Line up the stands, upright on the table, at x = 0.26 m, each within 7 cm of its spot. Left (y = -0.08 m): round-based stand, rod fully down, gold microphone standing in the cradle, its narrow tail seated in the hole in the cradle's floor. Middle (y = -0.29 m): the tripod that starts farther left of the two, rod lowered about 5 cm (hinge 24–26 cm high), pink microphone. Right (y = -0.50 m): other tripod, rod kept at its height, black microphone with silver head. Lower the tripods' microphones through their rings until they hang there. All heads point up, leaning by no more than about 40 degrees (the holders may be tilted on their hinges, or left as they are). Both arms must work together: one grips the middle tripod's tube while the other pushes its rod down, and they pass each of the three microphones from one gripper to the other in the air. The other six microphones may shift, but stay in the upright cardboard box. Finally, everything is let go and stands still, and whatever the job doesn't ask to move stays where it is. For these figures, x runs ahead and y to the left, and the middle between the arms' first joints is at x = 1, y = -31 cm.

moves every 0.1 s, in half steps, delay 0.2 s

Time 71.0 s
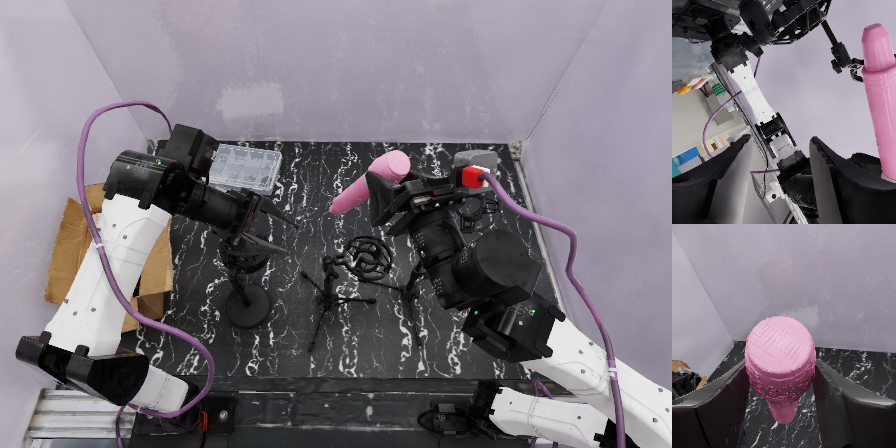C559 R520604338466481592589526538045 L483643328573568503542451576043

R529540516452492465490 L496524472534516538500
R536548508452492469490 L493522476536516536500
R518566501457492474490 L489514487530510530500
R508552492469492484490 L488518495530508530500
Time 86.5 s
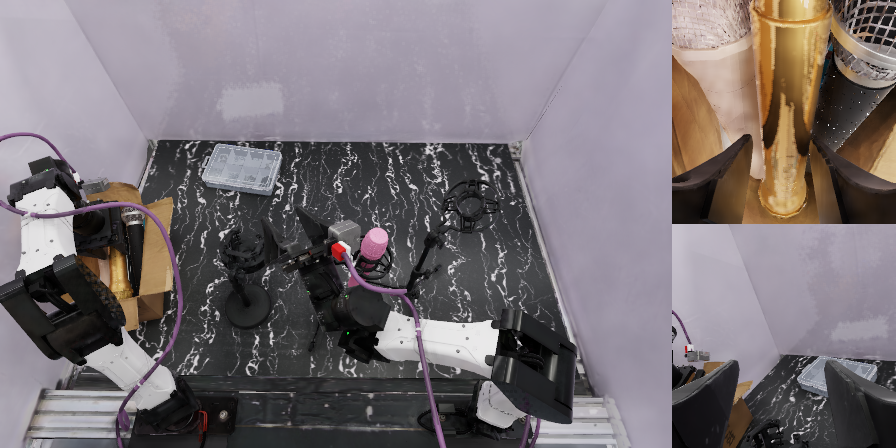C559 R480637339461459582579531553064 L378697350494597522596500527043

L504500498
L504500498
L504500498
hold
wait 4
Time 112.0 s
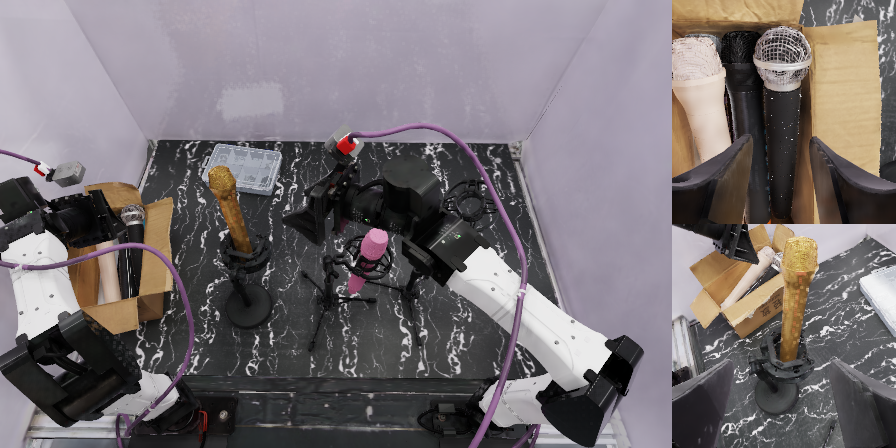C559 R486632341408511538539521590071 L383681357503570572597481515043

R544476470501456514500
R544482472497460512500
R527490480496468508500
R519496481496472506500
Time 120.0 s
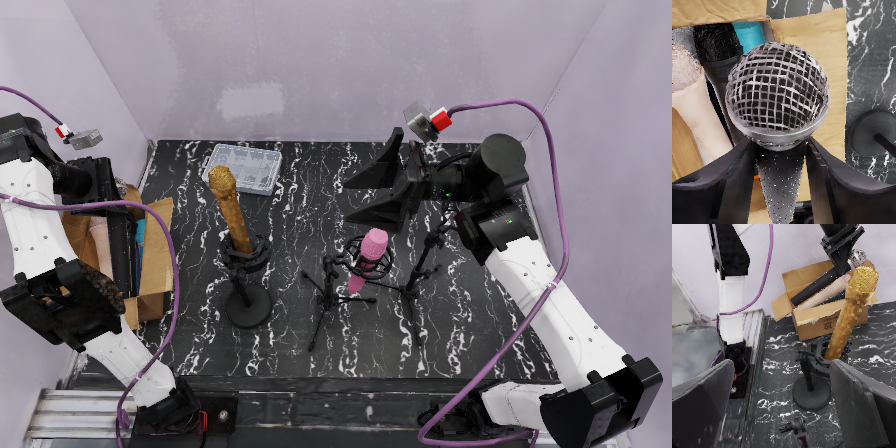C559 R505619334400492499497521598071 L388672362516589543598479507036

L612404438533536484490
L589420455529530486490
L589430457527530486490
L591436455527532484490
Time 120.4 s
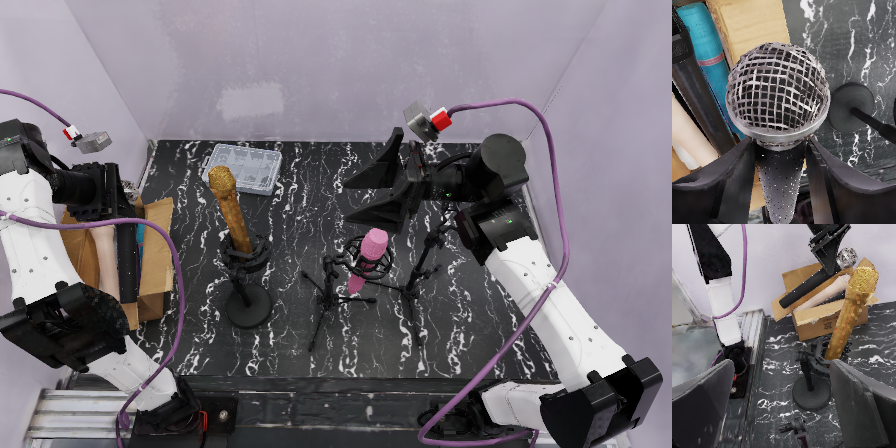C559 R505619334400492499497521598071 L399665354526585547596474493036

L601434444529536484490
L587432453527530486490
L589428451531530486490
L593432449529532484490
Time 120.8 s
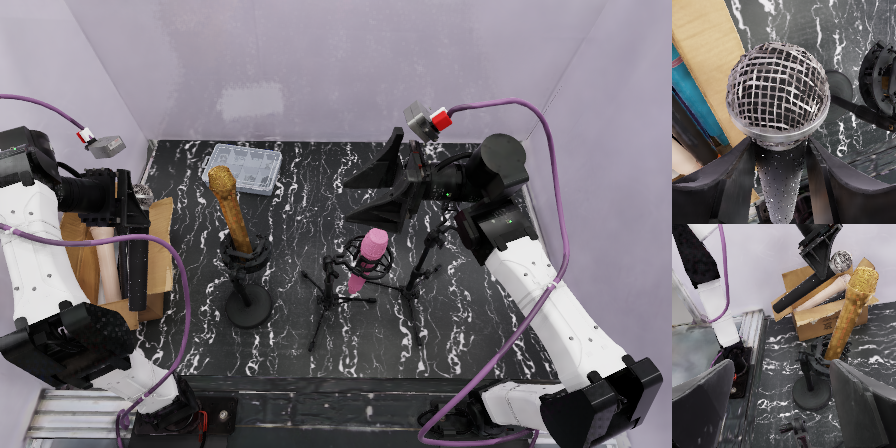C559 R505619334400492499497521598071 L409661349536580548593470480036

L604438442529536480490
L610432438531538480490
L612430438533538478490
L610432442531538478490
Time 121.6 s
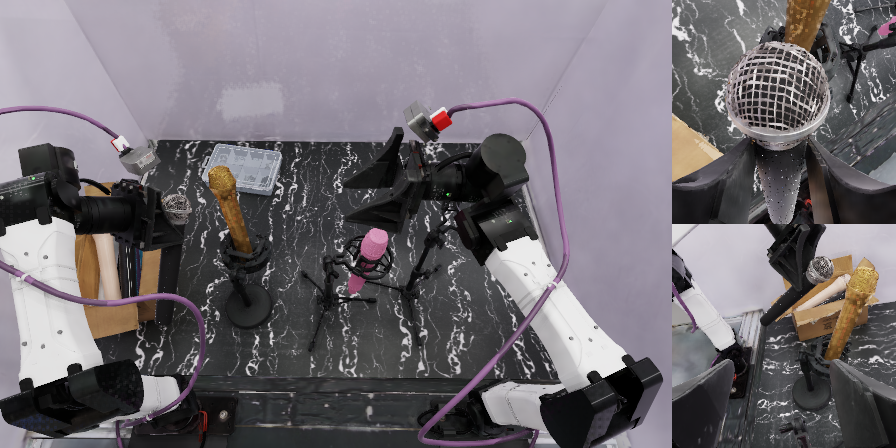C559 R505619334400492499497521598071 L432653337557568547580468449036

L604432462531538476490
L598432470529536476490
L602432472527536476490
L602430476528536474490
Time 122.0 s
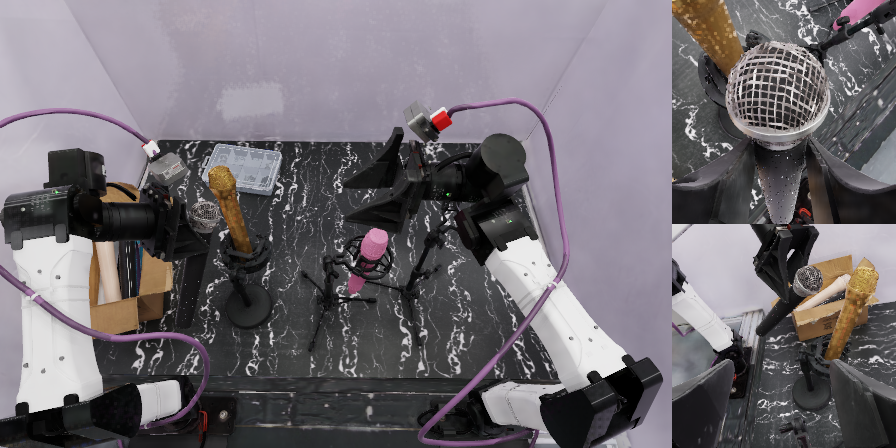C559 R505619334400492499497521598071 L446649332569561540567468433036

L595432477526534473490
L595428477526534473490
L595426481526536473490
L591426481526536473490
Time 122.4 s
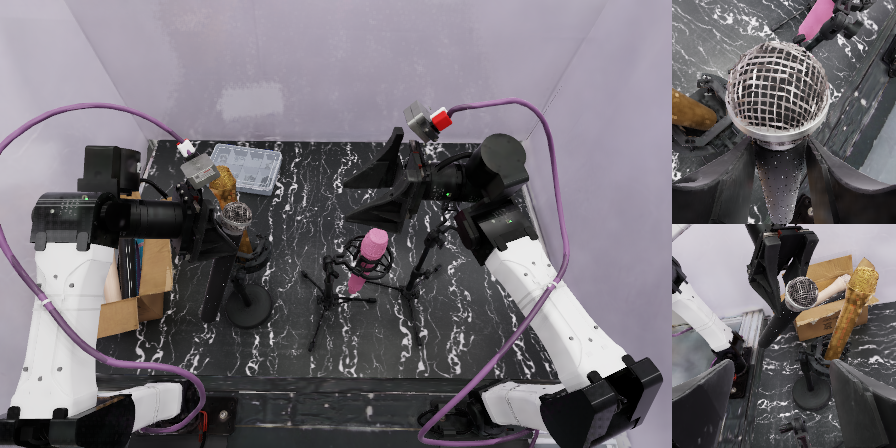C559 R505619334400492499497521598071 L459646330578554531553470420036

L591424483524536473490
L587426489522536473490
L585424491522536473490
L561424489521528475490
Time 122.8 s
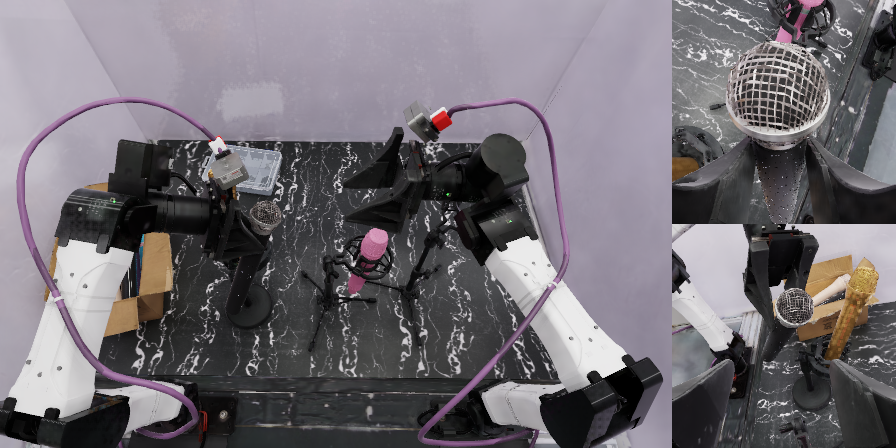C559 R505619334400492499497521598071 L472643329585548521537473411036

L549424487521524475490
L543424482519522477490
L545424479519522477490
L543428478517522477490
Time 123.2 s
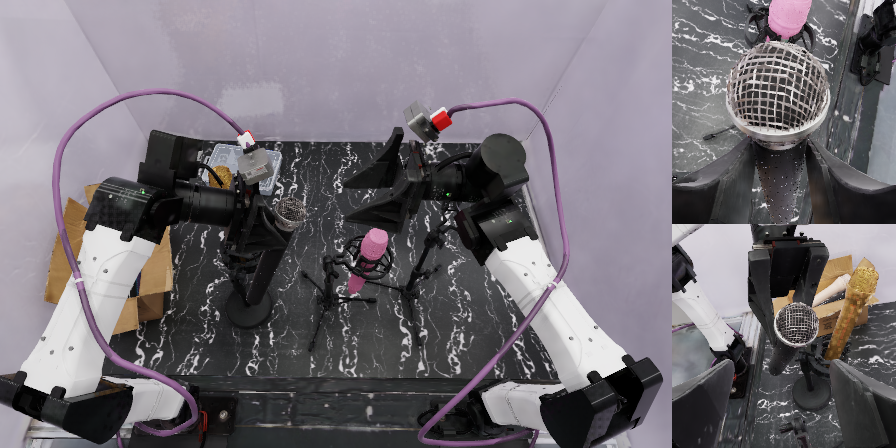C559 R505619334400492499497521598071 L481642331589544513526475407036

L533432480515520479490
L527432480515518479490
L525432479515518481490
L525432477515518481490
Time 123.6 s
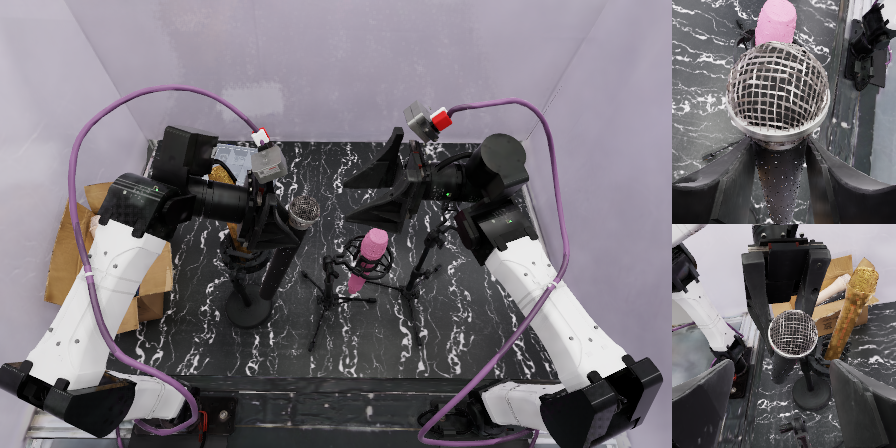C559 R505619334400492499497521598071 L486640331591541508519477405036

L525432477515518481490
L519434477513516481490
L513438477513514481490
L507438476513512483490
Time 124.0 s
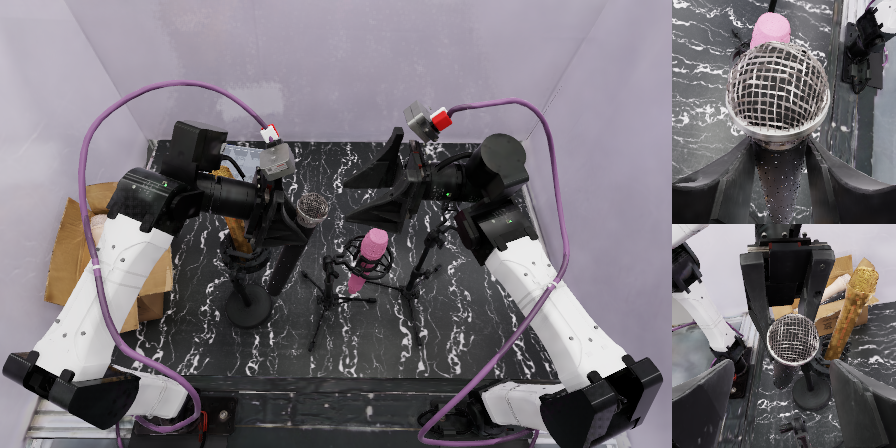C559 R505619334400492499497521598071 L490639331592540505515478404036

L505438476513510483490
L505440476511510483490
L505440476511510483490
L503446476511510485490
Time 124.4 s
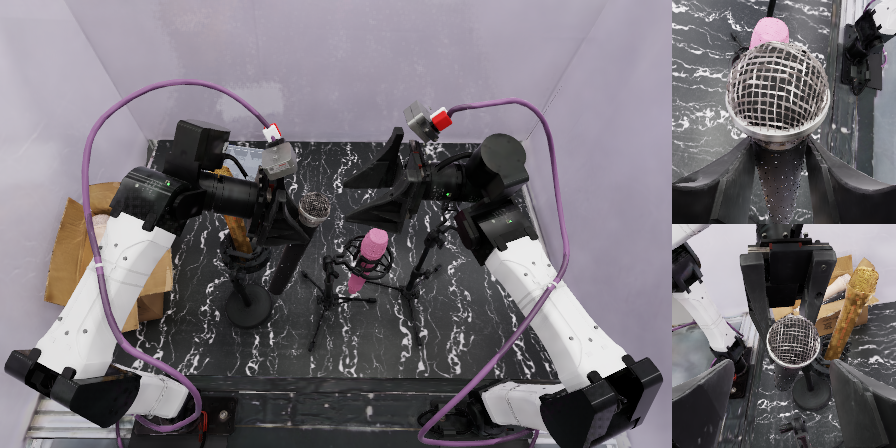C559 R505619334400492499497521598071 L490638331592539504514479403036

L501458478507508488490
L499474482504504494490
L497488488
L498498494
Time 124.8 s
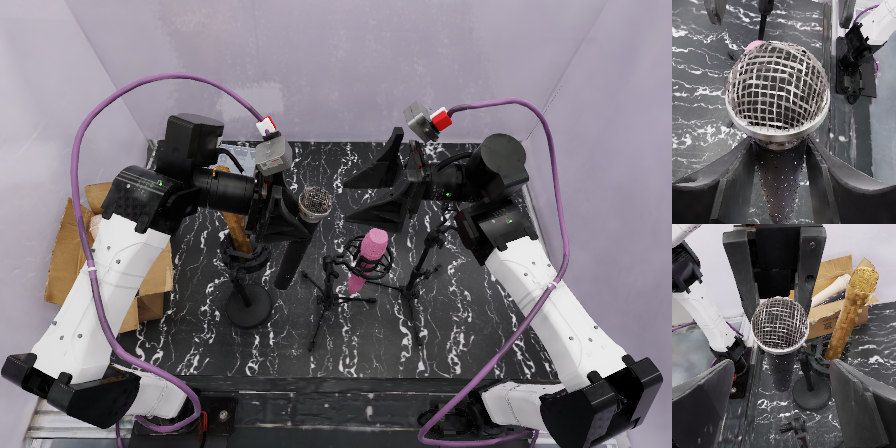C559 R505619334400492499497521598071 L491632330594533502509482402036

L498504500
L500508502
L500508504
L500508504
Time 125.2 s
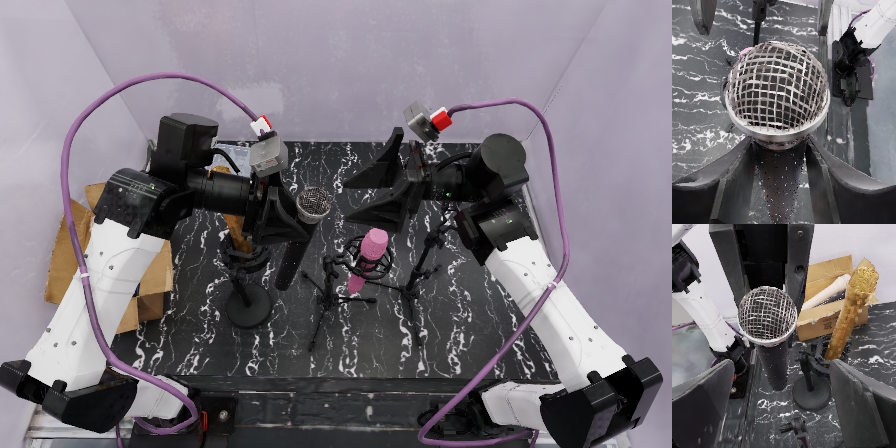C559 R505619334400492499497521598071 L491630328595531502508483402036

L500508504
L500508504
L500508504
L500508504
L500508504
R478502491502500500500 L500506504
R461502484 L500508504
R455502481504500500500 L500506504
R453502485 L500506502
R460502496 L500506502
R462504500 L500504502
R468504502502504500500 L500504502
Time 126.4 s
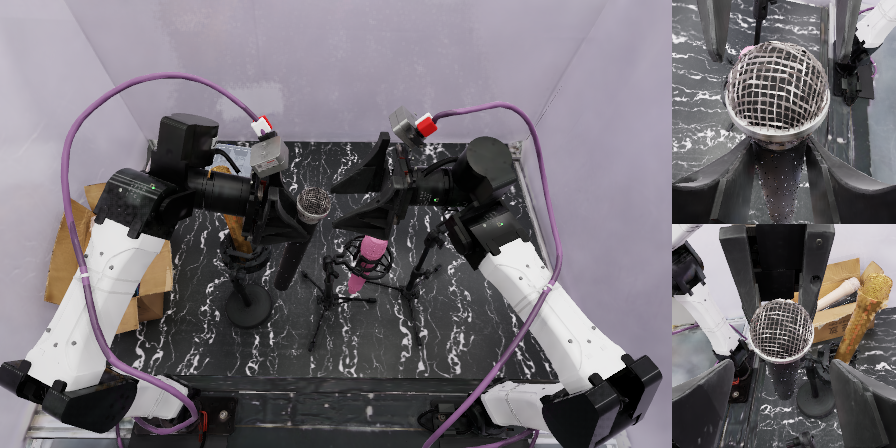C559 R500619331400492497495520598071 L491630328595532502508483402036

R474504502
R476502503
R476500501
R474500500
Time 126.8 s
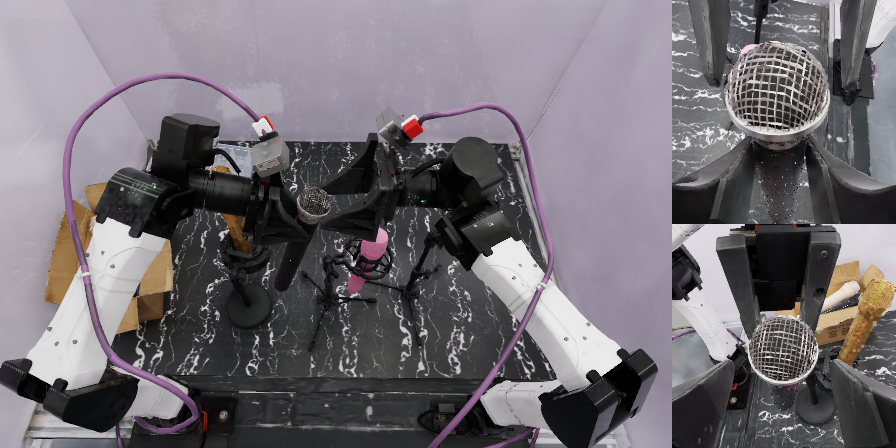C559 R496619331400492498496519598071 L491631328595532502508482402036

R476502501
R480502501
R486504501
R490502499
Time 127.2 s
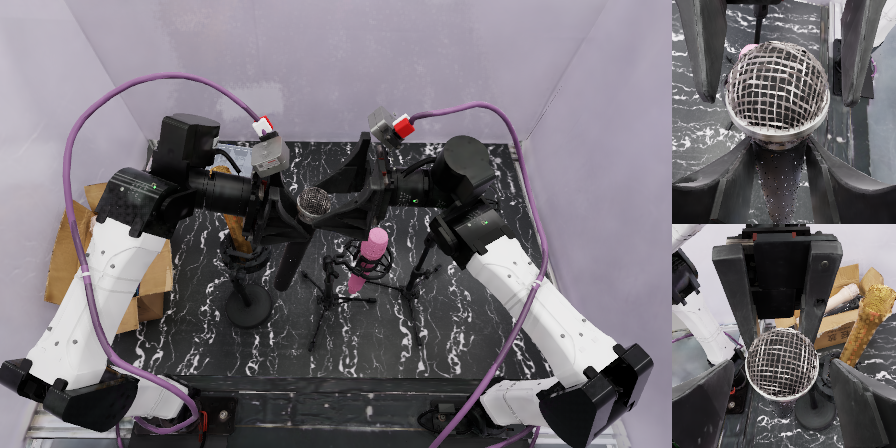C559 R493619331400491498496519598071 L491631328595532502508482402036

R492502498
R492502498
R492502498
R494500498
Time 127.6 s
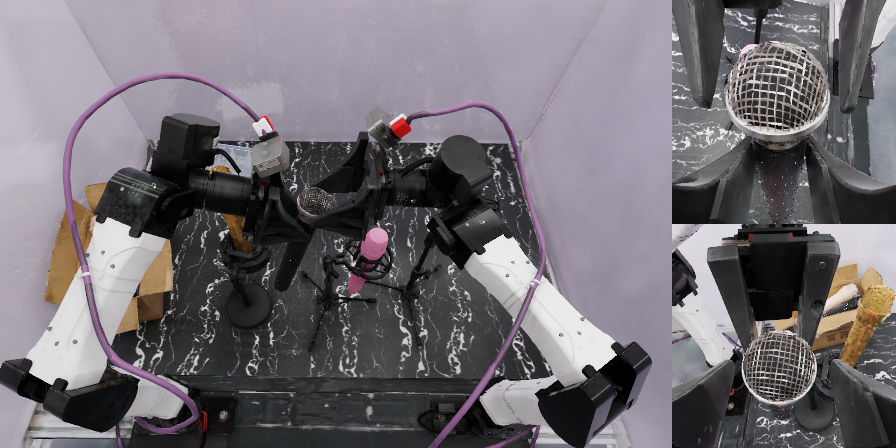C559 R492619331400491498497519598071 L491631328595532502508482402036

hold
hold
hold
hold
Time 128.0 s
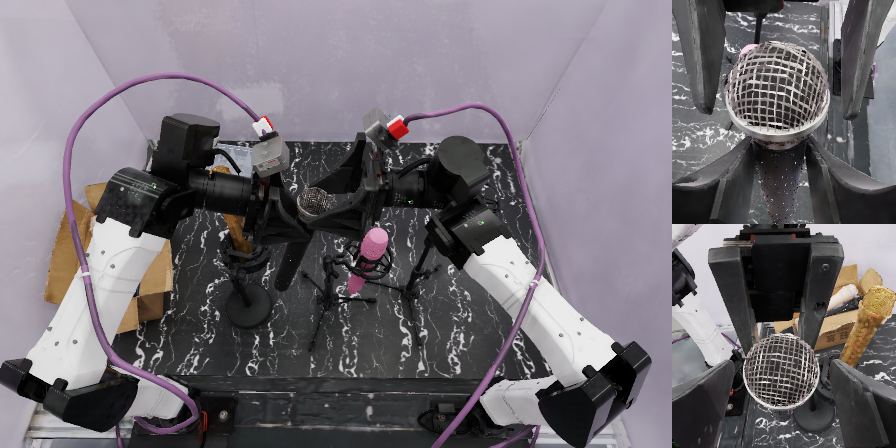C559 R492619331400492499497518598071 L491631328595532502508482402036

hold
R500500498500498500493
R500500498500498500493
R500500496500498500460
R500500496500498500460
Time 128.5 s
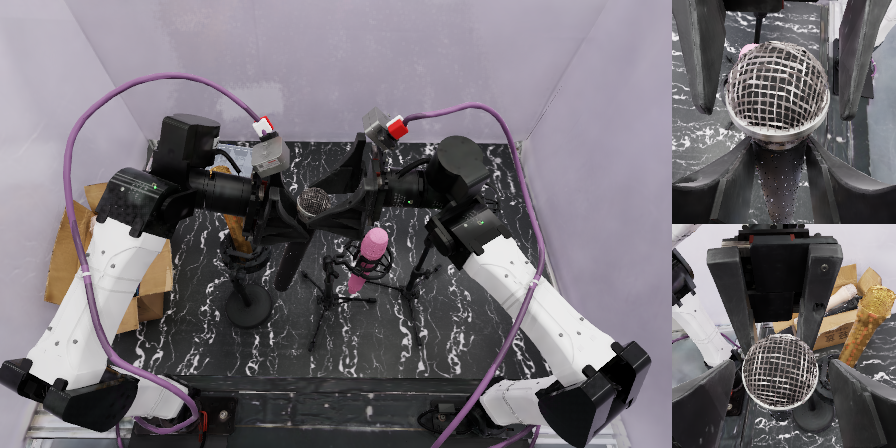C559 R491619331400492499497518598067 L491631328595532502508482402036

R500498496500500500460
R500498498500500500460
R500498498500500500460
R500498498500500500460
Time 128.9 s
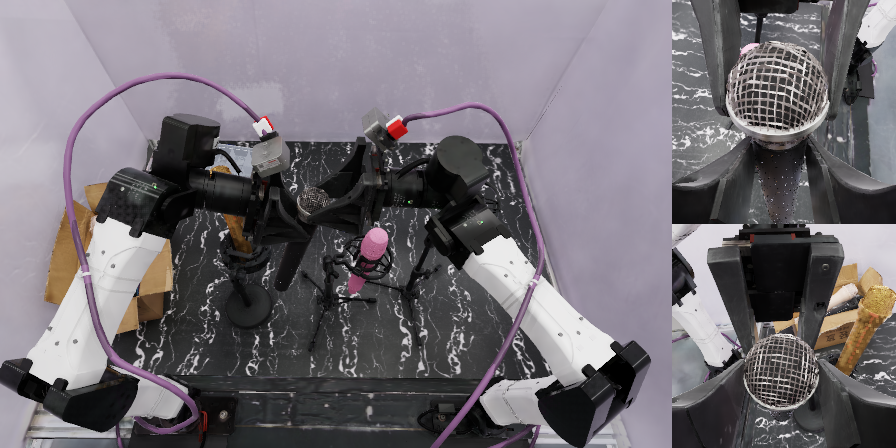C559 R491619331400492498497519598051 L491631328594533502509482402037

L500498498500502498516
L500498498500502498516
L500498498500502498515
R502496498
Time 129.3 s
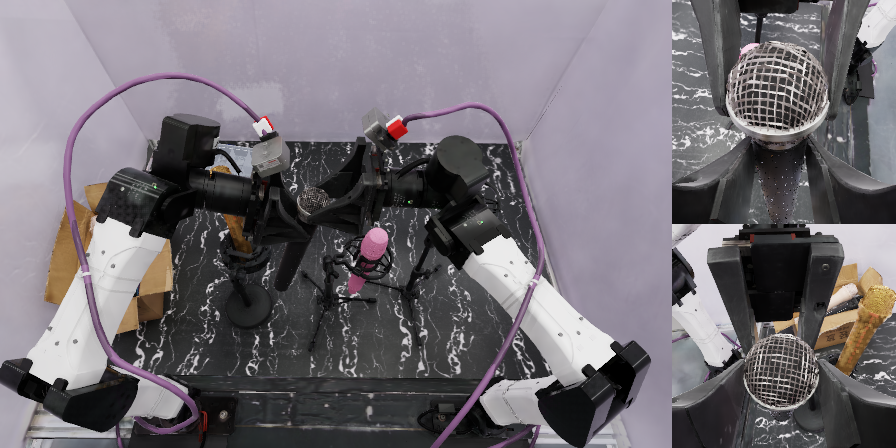C559 R491619331400492498497519598051 L491631328595533502509482402043

R502494500
R502494500
R502494500
R502494500 L472488502502500500508
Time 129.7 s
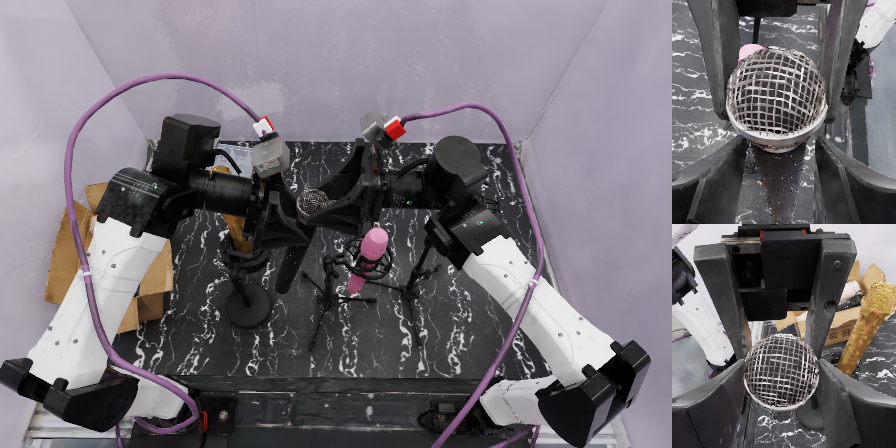C559 R491620331400493498497520598051 L491631328595532501508482402051

R502494500 L444480503502498500508
R502494500 L440478503502498500506
R502494500 L443472521504494494500
R502496500 L452474531503494488500
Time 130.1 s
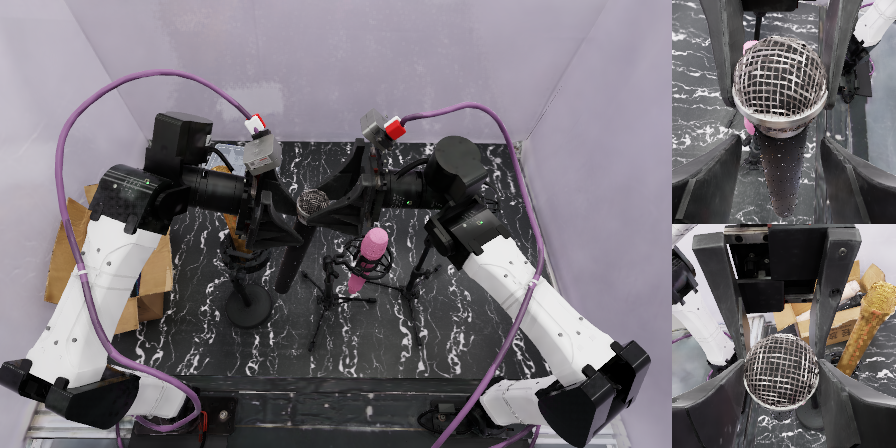C559 R491620331400493498497520598051 L487629329595532503509483402058

R504482494506510498490 L469470558505490480500
R509468488510520497490 L486464575507488476500
R511460483512528495490 L504462576511490475500
R515456479512532493490 L521460581512490473500
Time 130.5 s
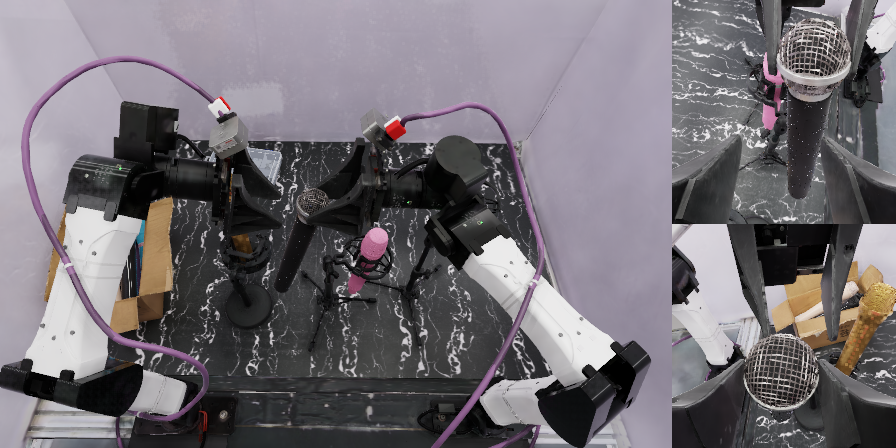C559 R491619331400493500498519598051 L480626335596526509513484402059

R517462485511534489490 L531454586514488471500
R516476497507536486490 L537448582514488471500
R514488509505538482490 L556446569516490469500
R515496513503540482490 L573450560516490469500
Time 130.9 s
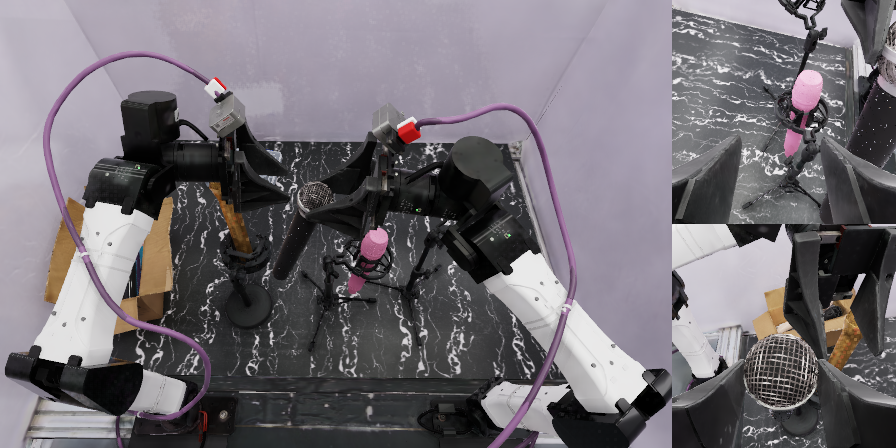C559 R493609326401492512511509599051 L483624346598514513515486402059

R517496513503538482490 L579462555512490471500
R523490515505544482490 L553468547507486478500
R527482518507548480490 L524472541505484484500
R533476522511552479490 L504476530505484490500
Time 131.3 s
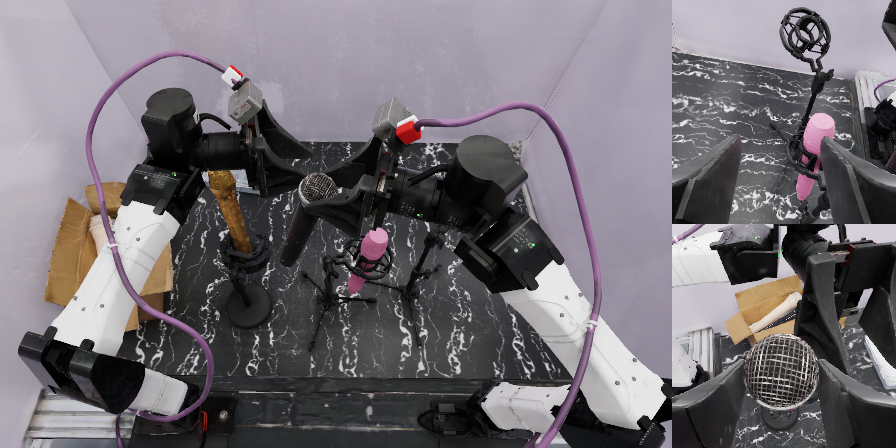C559 R494604327404497528528504596051 L493620351599501511511489401059

R536476528511554479490 L499484526502486494500
R536492540509556475490 L499492524500486496500
R533506548508558472490 L499496524498486496500
R537512548508558470490 L499498520498488498500
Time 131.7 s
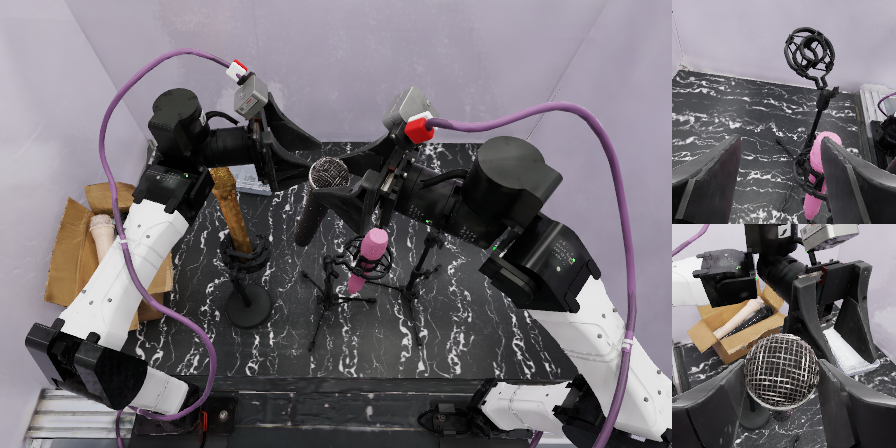C559 R498595326412497547547495588051 L496618353599497513512492401059

R546508545510558471490 L499500514496492498500
R554500537512556471490 L500500508
R560494530514556473490 L500500504
R563492524514556473490
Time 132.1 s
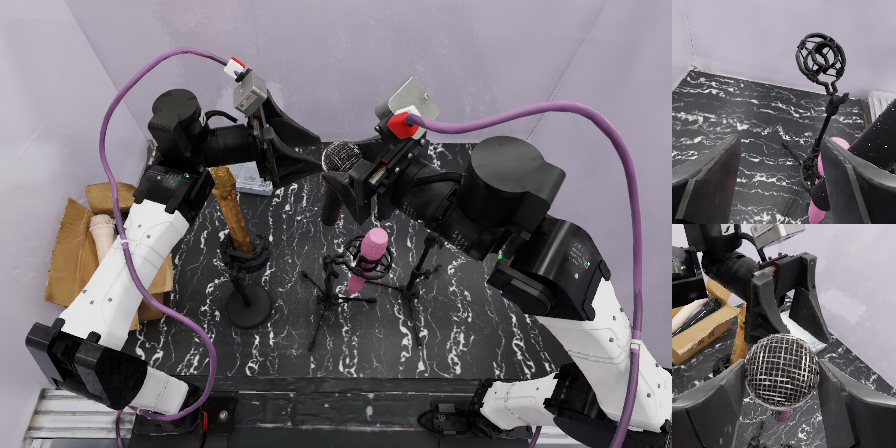C559 R503592330426502567566484573051 L495617355598496518517491402059

R567494520514556471490
R569494518512556471490
R573494514512556469490
R553504513505542474490
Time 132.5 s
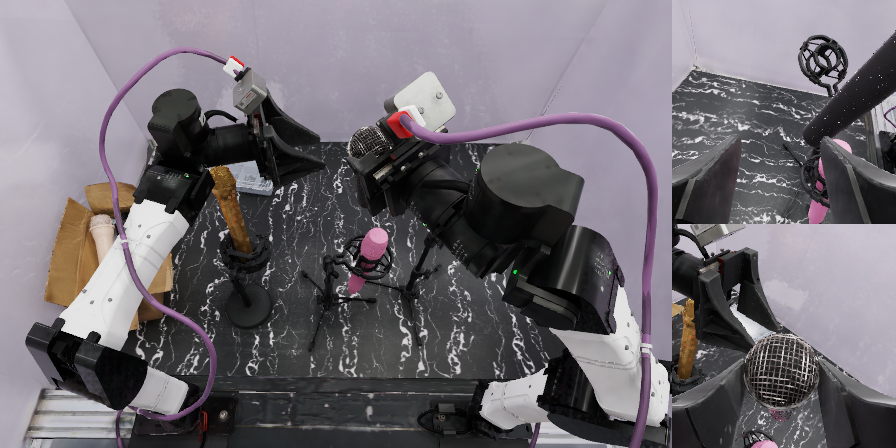C559 R511587331445501583580473554051 L495617356598495519518490402059

R550506509505540474490
R546510509503536476490
R540510504503534476490
R526512505501526480490
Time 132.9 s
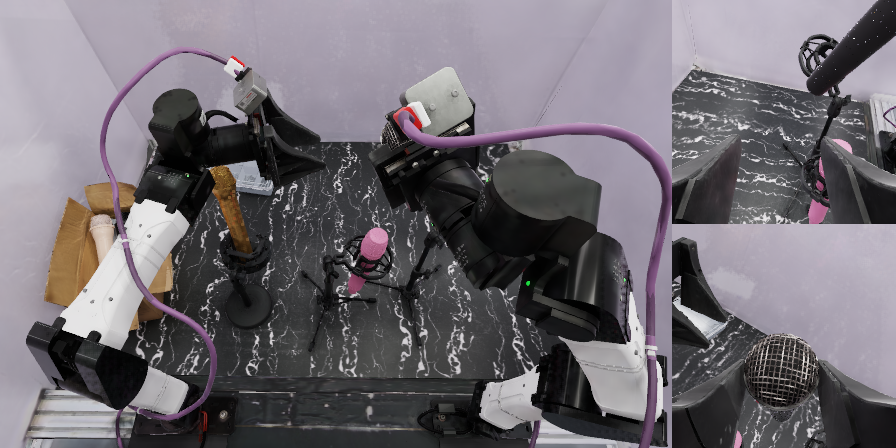C559 R521584332463500593587464534051 L496617356598495519518490402059

R522514503501522482490
R516520503499518484490
R512522503499516484490
R510524503499516484490
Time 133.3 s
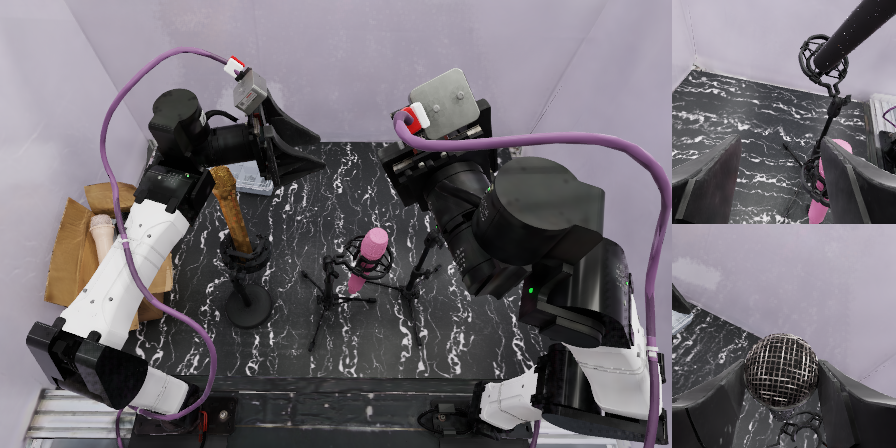C559 R527583332476500597589459522051 L496617356598495519518490402059

R512520501501514486490
R514516499501514488490
R514514499503512490490
R510510499502510492490
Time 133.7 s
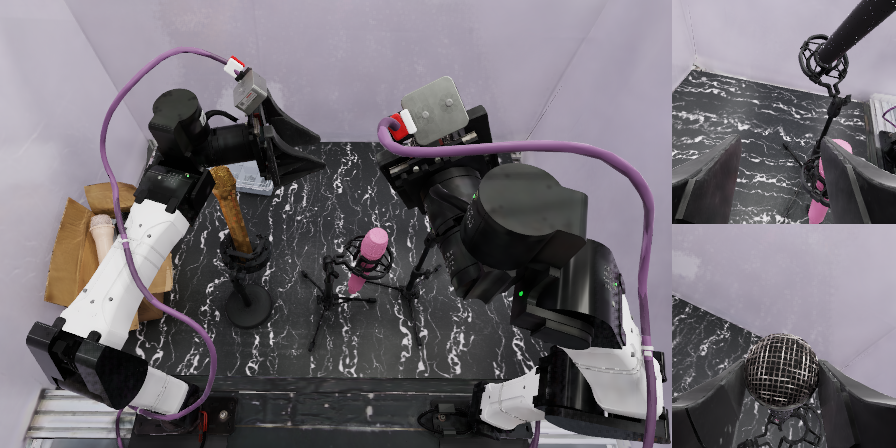C559 R529585332483501599588454515051 L496617356598495519518490402059

R502512500500506494490
R494510502
R488512503498500494490
R486514503498498494490
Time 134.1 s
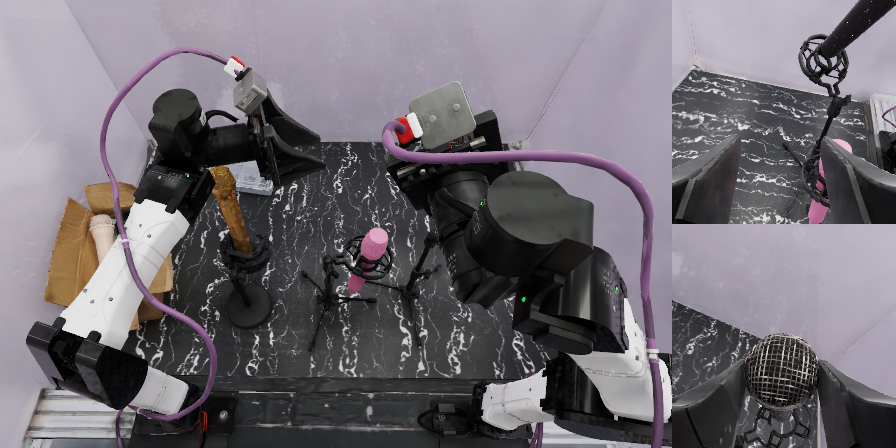C559 R532585331488499599588453510051 L496617356598495519518490402059

R486514503498498492490
R486514503498498494490
R488512501498498494490
R492506500
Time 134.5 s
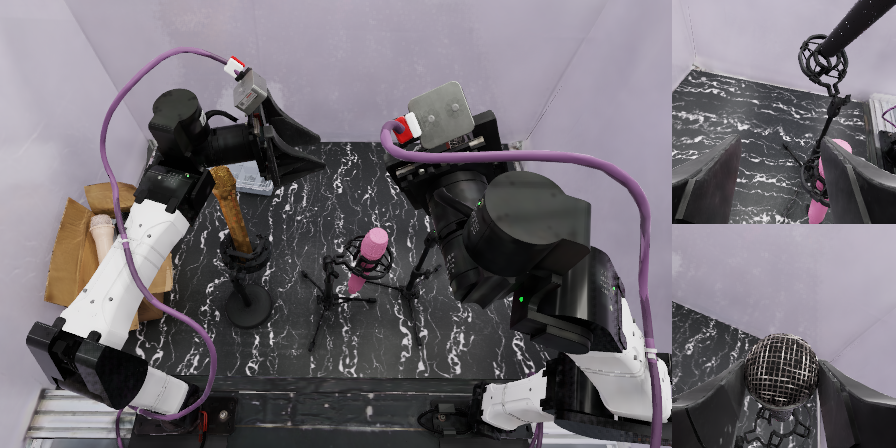C559 R532585331489499599588453509051 L496617356598495518518490402059

R496502500
hold
hold
hold
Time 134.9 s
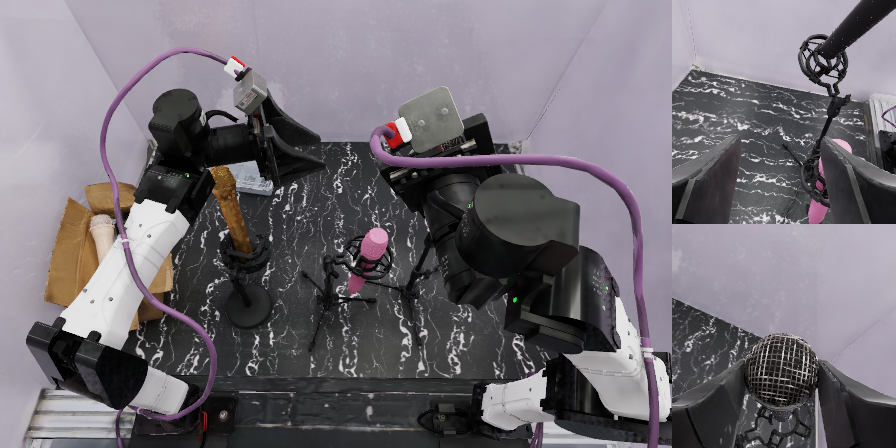C559 R531586331488500599587451510051 L496617356598495518518490402059

R504506498
R510508493
R516514493
R524512493
R530512498
R528510502504500506490
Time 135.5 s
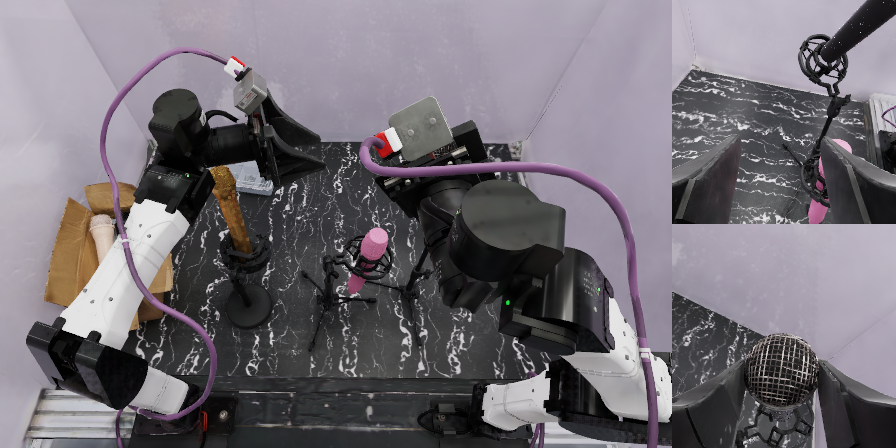C559 R530589331488501599585449511051 L496617356598495518518490402059

R522508505504500506490
R514502507502500506490
R512500509502500506490
R510504509
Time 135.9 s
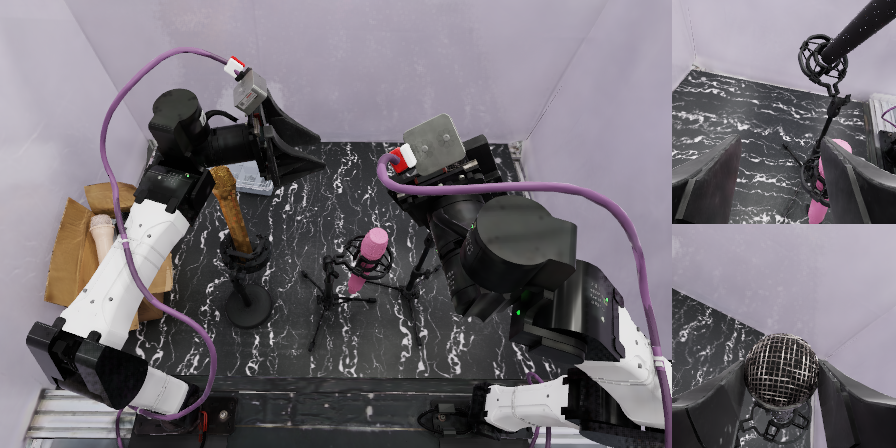C559 R534592330488501599585449511051 L496617356598495518518490402059

R512508509
R516508507
R514500505502500506490
R512496505502500508490
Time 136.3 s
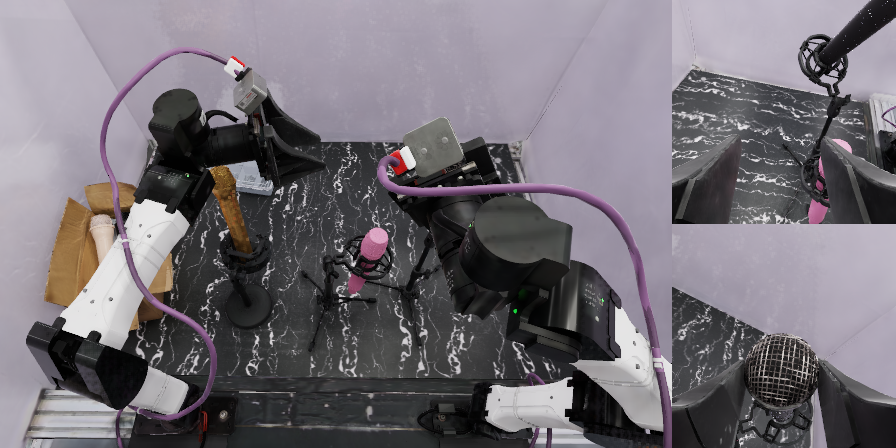C559 R534594332488501599585448511051 L496617356598495518518490402059

R508492502502502508490
R508494504502502506490
R508494502502502506490
R508494502502502506490
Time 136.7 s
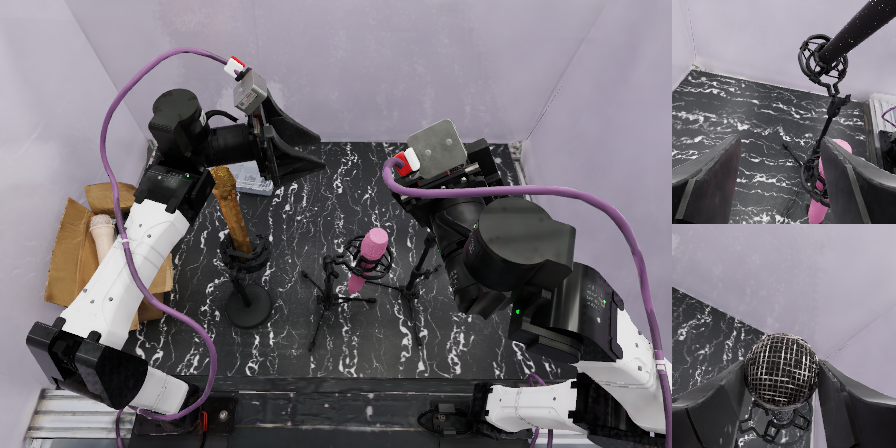C559 R535595332487501599585448511051 L496617356598495518518490402059

R506496502
R506498500
R504498500
hold
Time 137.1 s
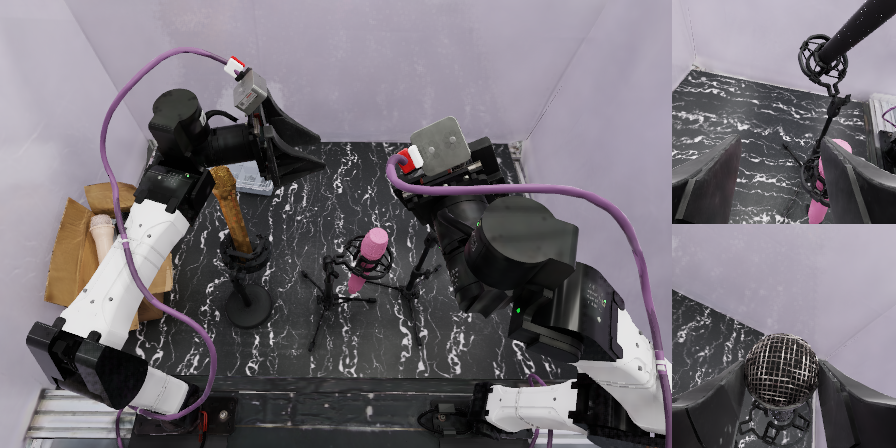C559 R536594332488500599586450510051 L496617356598495518518490402059

hold
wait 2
R506514506
R513528511
R525544517
